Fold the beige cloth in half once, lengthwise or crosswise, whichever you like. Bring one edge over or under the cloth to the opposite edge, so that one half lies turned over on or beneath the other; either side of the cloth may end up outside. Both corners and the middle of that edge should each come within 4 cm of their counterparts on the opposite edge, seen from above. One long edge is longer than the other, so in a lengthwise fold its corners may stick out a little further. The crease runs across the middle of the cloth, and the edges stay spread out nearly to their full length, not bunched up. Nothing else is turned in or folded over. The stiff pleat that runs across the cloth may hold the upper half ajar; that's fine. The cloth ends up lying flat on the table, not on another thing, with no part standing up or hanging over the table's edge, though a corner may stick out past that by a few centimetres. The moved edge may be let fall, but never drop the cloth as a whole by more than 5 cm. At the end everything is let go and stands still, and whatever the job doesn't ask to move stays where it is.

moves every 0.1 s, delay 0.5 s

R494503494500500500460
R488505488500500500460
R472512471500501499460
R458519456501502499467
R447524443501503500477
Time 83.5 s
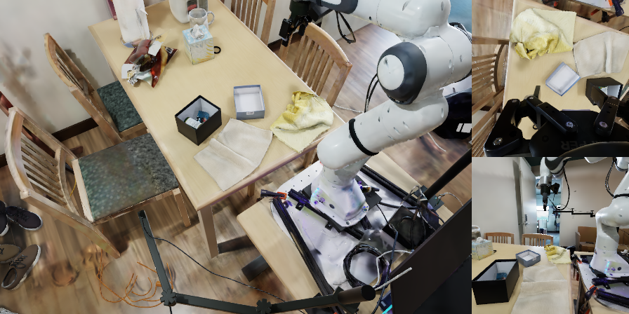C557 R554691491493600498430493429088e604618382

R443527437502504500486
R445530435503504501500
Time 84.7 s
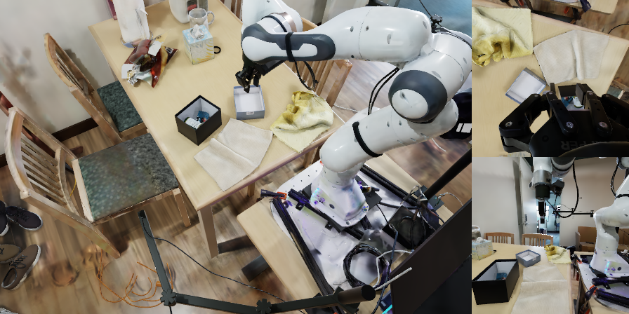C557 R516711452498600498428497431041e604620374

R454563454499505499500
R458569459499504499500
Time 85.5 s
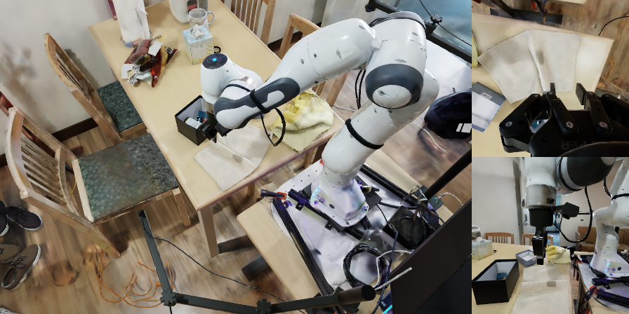C557 R488742422499600500424500436041e585618385

R490529499
R492515501
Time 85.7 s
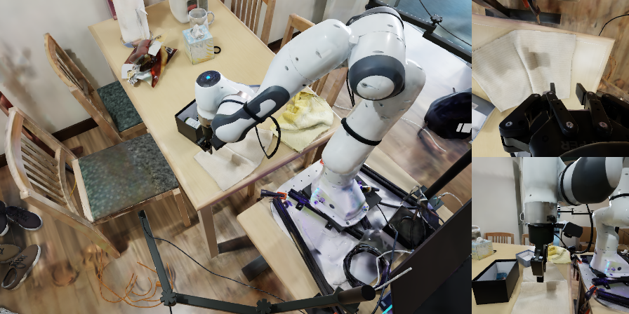C557 R484753417500600501423500436041e577619392

R493506502
R495501502
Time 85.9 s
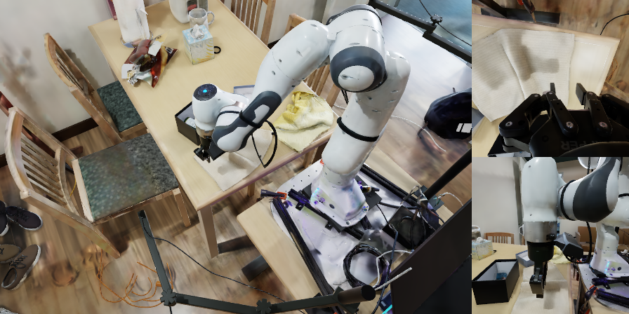C557 R482763415500600500423500437041e569621398

R496499503
R497499503
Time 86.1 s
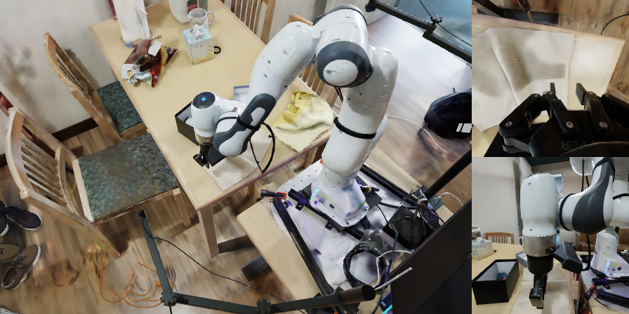C557 R481770414501600499423500437041e563623403

R497499503
R498499502
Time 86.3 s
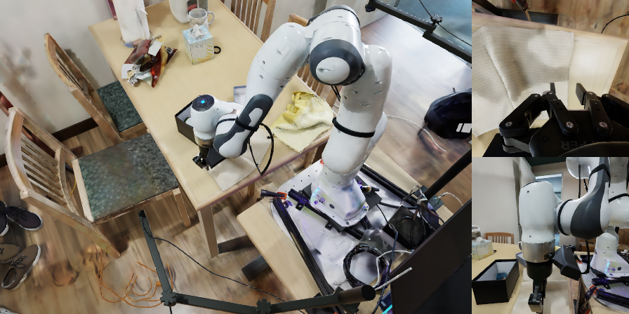C557 R480773414501600498422500437041e561624405

hold
hold
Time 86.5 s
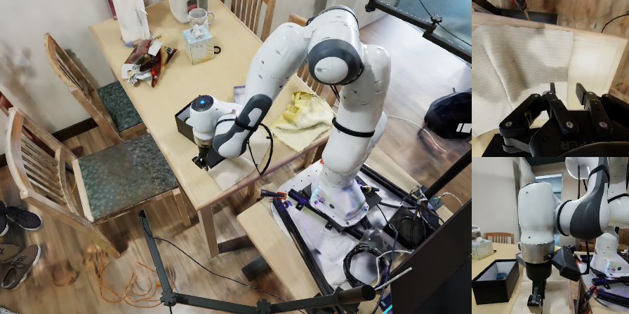C557 R480773414501600498422499437041e560625406

hold
hold
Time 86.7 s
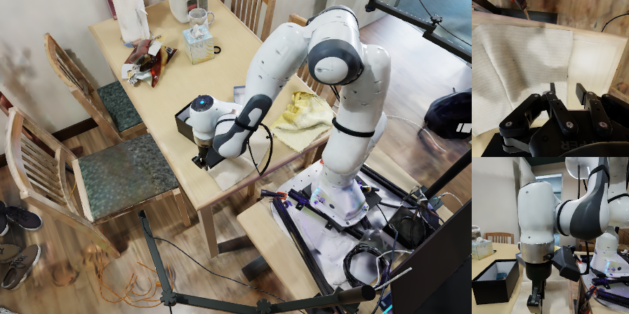C557 R479773414500600499422500437041e560625406

R500504499
R499508498
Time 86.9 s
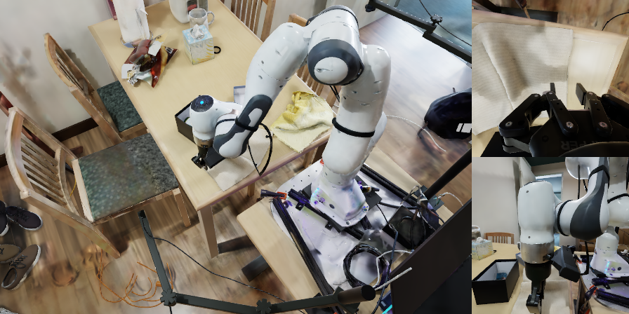C557 R479773414500600500422500437041e560625406

R499516497
R499523496
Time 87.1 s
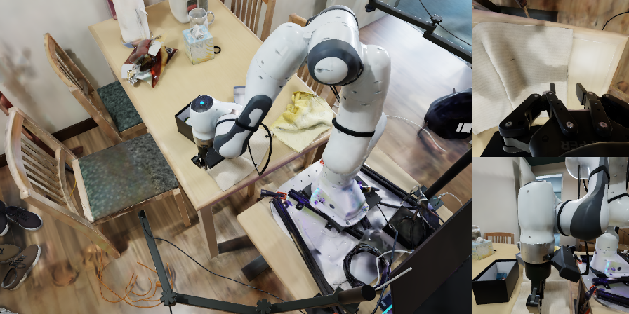C557 R479773414500600500422500437041e560625406

R499527496
R498528497
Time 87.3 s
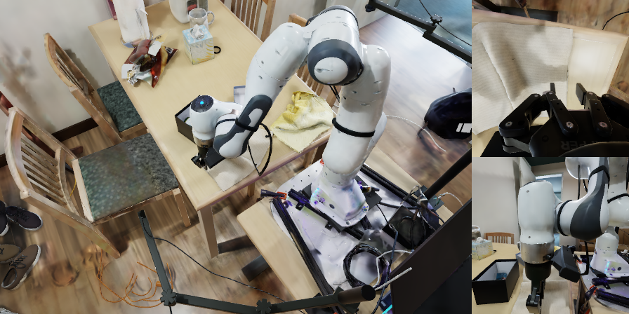C557 R479773414500600500422500437041e560625406

R498524498
R497520499
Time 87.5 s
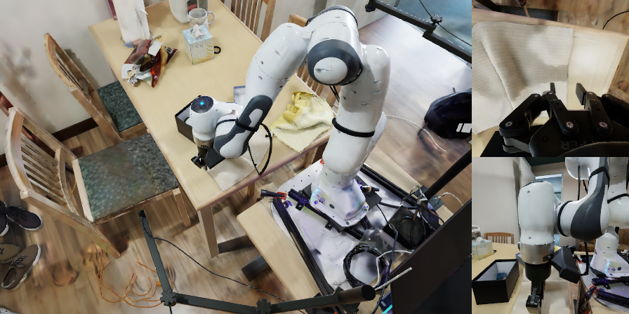C557 R479773414500600500422500437041e560625406

R497515499
R497510500
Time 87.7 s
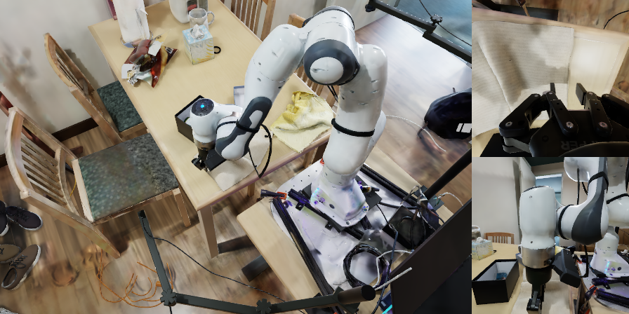C557 R479775414500600501422500437041e558626407

R498506500500501500460
R499503499500501500460
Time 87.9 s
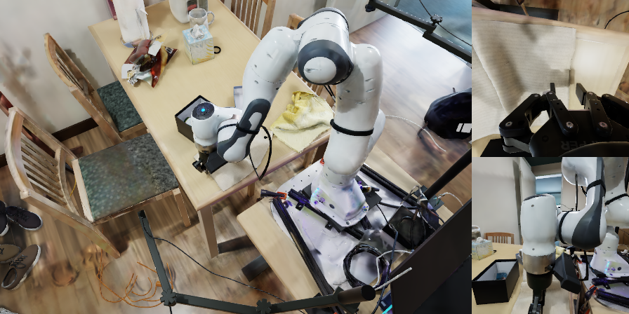C557 R479779413500600501422500437041e556627408

R499503499500500500461
R500504498499500500471
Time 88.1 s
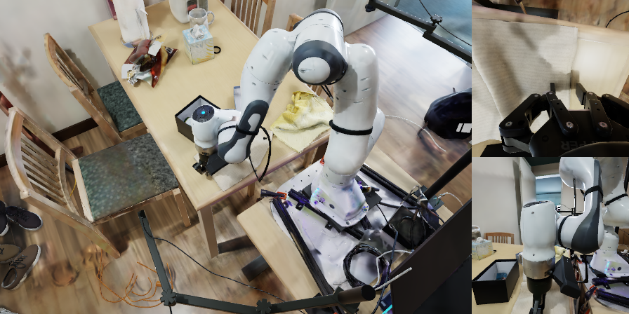C557 R479783413500600500422500437041e553629410

R501504499499500499481
R501503500499500499491
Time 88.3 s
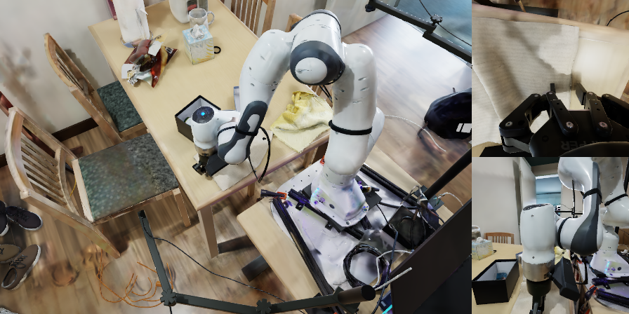C557 R479784414500600500422500437040e552630410

R501502500499500500491
R501502500500500500491
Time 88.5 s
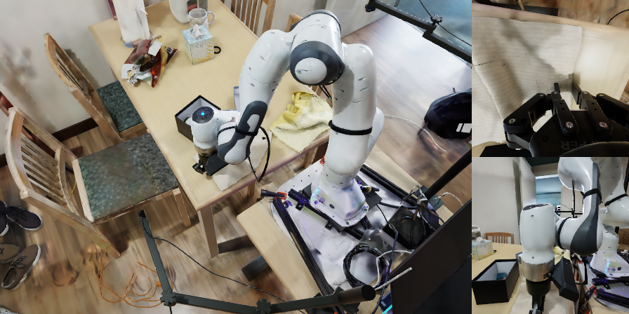C557 R478784414500600501422500438023e552630410

hold
hold
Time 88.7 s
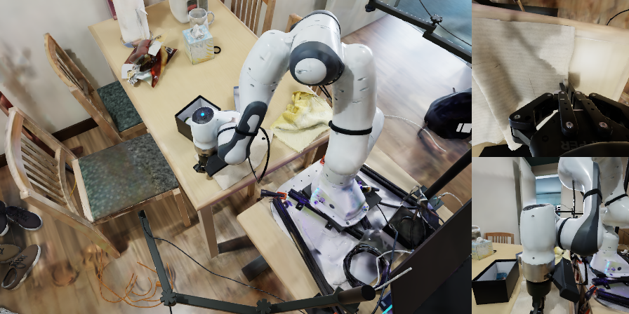C557 R478784413500600501422500437009e552630410

hold
R501493500499500499491
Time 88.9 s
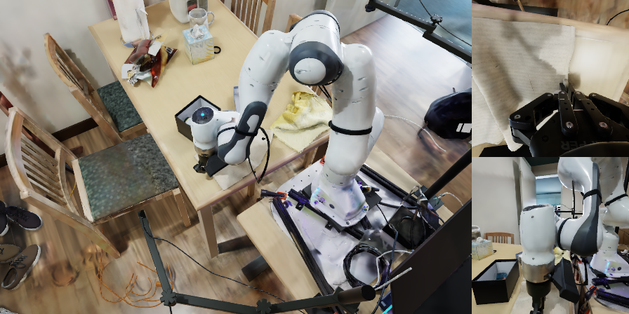C557 R478784413500600500422500438009e551630411

R501484500497500498491
R504464504495499495491
R506444507492498493491
R512426515491495491491
R517416520491492491491
R526417526491488491491
R531422529491485491491
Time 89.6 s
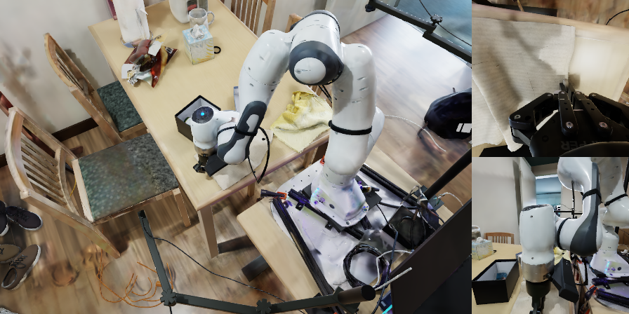C557 R478784413500600500422500438009e551630411

R537433534491483494491
R539442537491483497491
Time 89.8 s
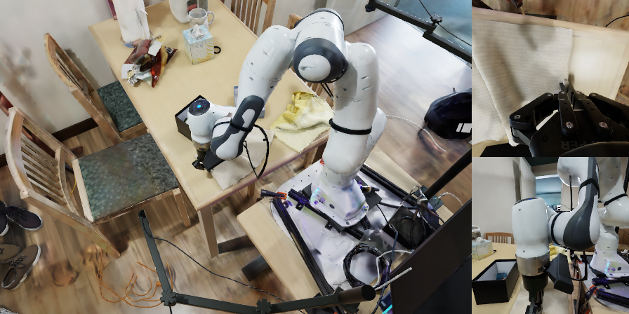C557 R478781414503600495421499438009e554629411

R543456542489485503491
R545465545487487508491
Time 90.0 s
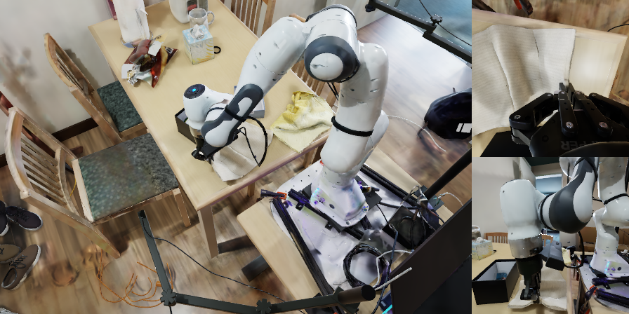C557 R479771418508599491423500436009e560626409

R547480547484490512491
R548492546482492514491
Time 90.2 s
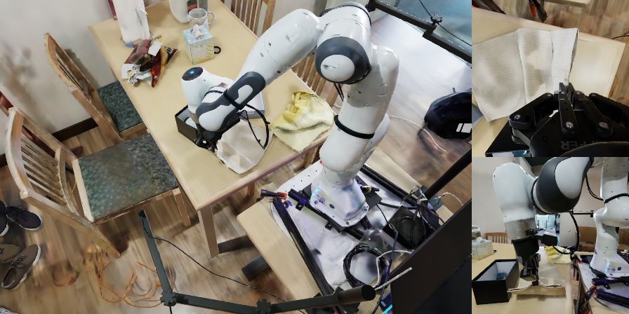C557 R484758425514598488428501430009e566622405

R546507543482493516491
R541517539481493517491
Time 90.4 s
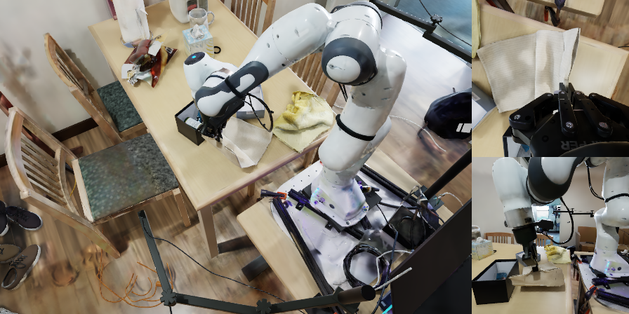C557 R488752431517598486433501426009e569621403

R534530534482494517491
R527540531483494517491
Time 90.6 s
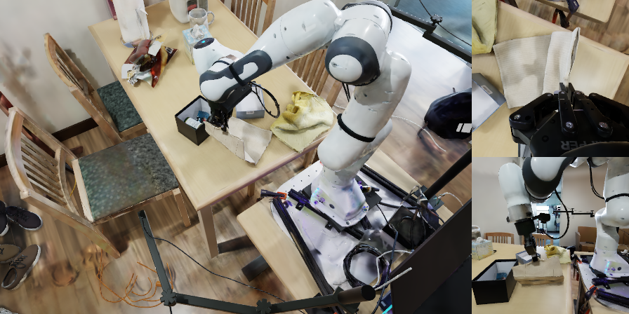C557 R496747442515597480439493421009e573620402

R517544525486495516491
R508545523489495515491
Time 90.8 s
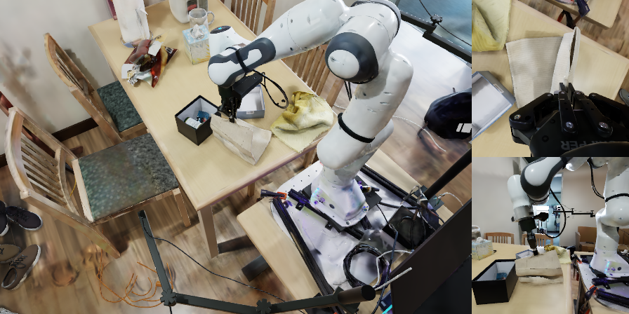C557 R504747451509596473442483420009e576620404

R498535516494496512491
R492525511497497509491
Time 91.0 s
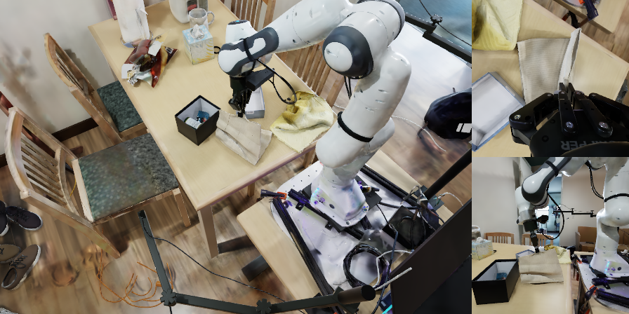C557 R510749457504595468445475420009e576620407

R488509506499498507533
R486497503500499506533
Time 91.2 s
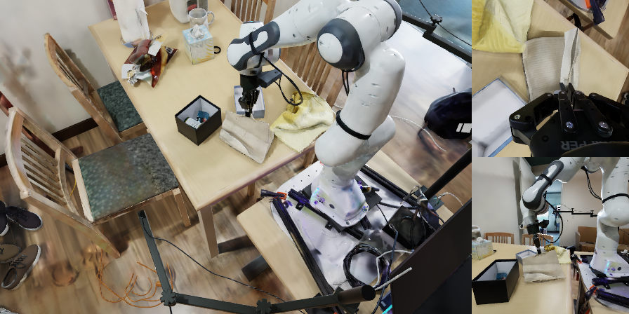C557 R517756462499592460449465422009e576622413

R487486503500500505532
R489481504500500505522
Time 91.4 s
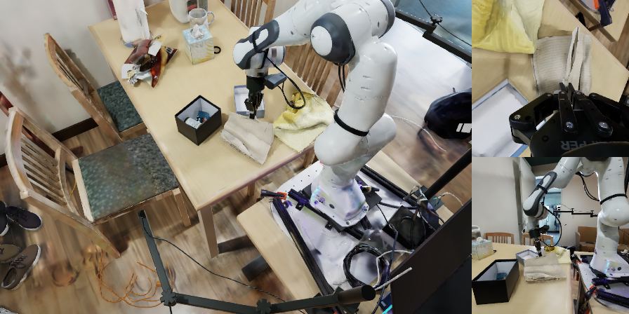C557 R522765467494588453453456423009e574625423

R491470507500500505513
R494459509500500504500
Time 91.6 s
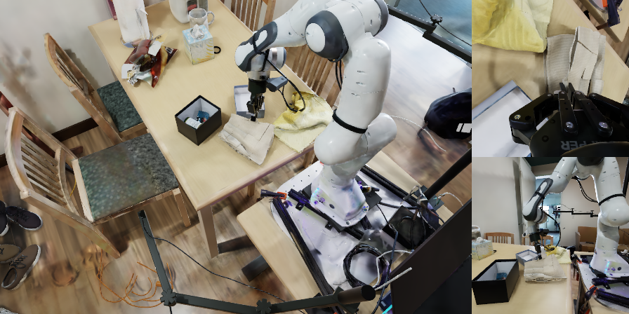C557 R523771468492587452455454423009e572628428

R496445510499500504500
R498434510499500504500
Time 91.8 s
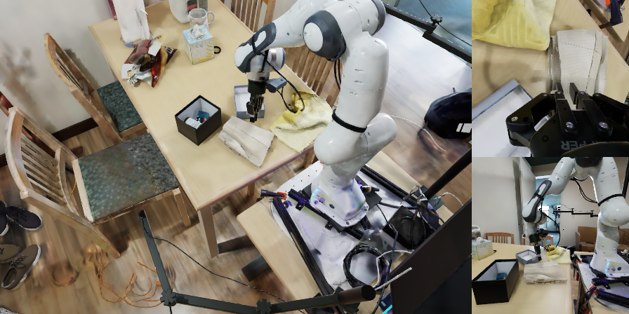C557 R523772469492587451456453423019e572629429

R499430506499499503500
R499429503
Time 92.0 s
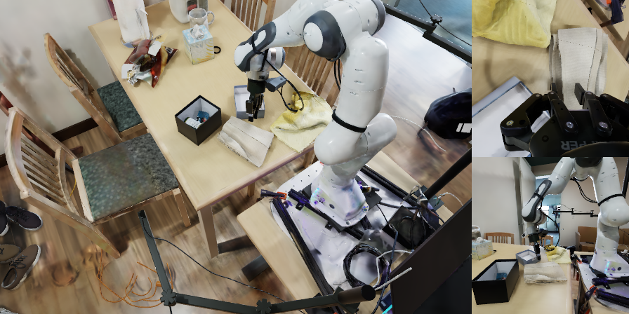C557 R522771470492587452456454423039e572629429

R499441498
R500452496
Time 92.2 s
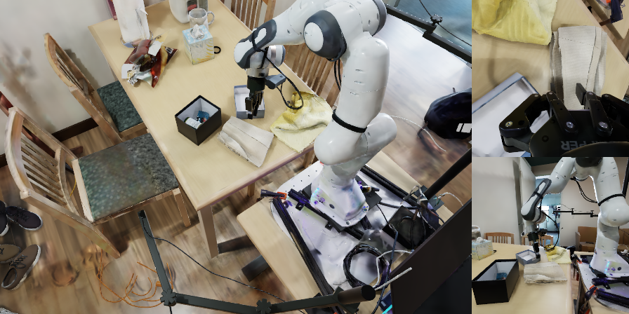C557 R521768472491588453456454423041e573628428

R501468493
R501478493
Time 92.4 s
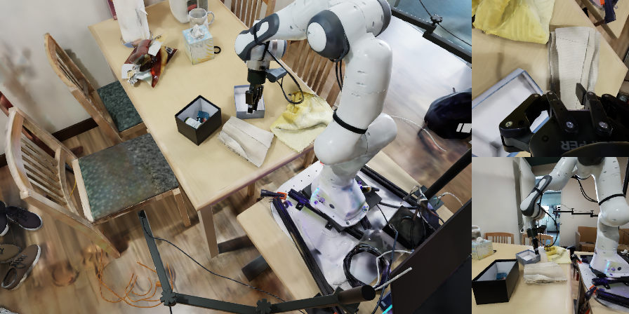C557 R521761475490587452457453423041e574627426

R501484493
R501486493
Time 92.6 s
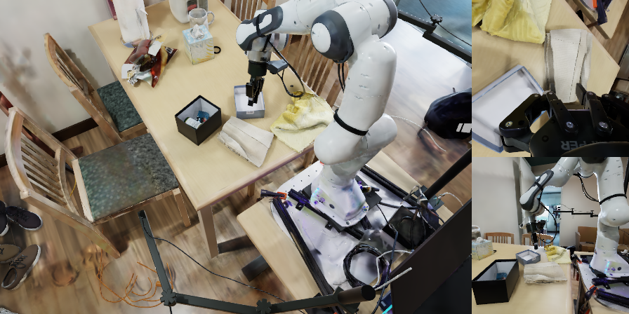C557 R521755476489587452457452423041e576625423

R501486493
R500486493
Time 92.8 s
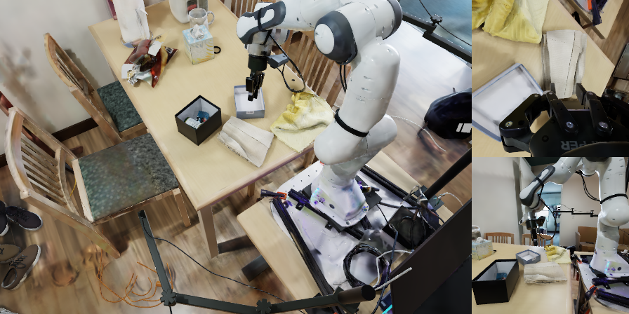C557 R521747477488587453457452423041e577624420

R500487495
R500490497
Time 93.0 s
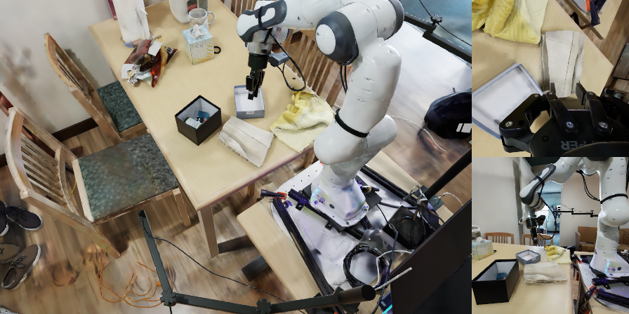C557 R521746477488587453457452423041e577623419

R499494498
R499499498
